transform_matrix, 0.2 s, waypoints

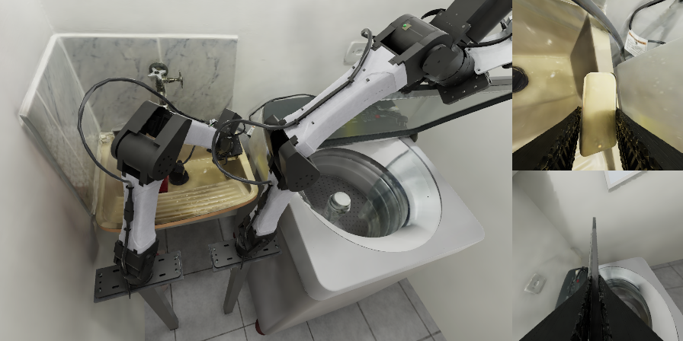R 40 -555 709, 11 -95 -31, -92 2 -40, 10. L 358 -183 237, 49 -39 -78, -13 -92 38, 45. Camera -255 15 904, 58 -30 -76, -29 -94 15
right matrix: -0.386 -0.916 0.110 0.040 -0.326 0.024 -0.945 -0.555 0.863 -0.400 -0.308 0.709; gripper: 0.010
left matrix: 0.864 -0.126 0.487 0.358 0.085 -0.917 -0.389 -0.183 0.496 0.377 -0.782 0.237; gripper: 0.045

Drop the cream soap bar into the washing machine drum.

right matrix: -0.400 -0.913 0.081 0.036 -0.318 0.055 -0.947 -0.563 0.859 -0.405 -0.312 0.703; gripper: 0.000
left matrix: 0.775 -0.379 0.506 0.335 -0.013 -0.810 -0.586 -0.182 0.632 0.447 -0.633 0.280; gripper: 0.033
